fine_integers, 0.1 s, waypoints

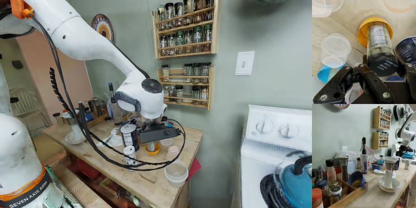R 432 -202 97, 31 35 -88, -71 70 3, 50. Camera 8 -547 482, 77 53 -35, 54 -84 -9
43245,-20209,9738,-10248,24854,2926,4987

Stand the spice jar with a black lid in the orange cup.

43534,-20520,9493,-10052,24794,2499,8020
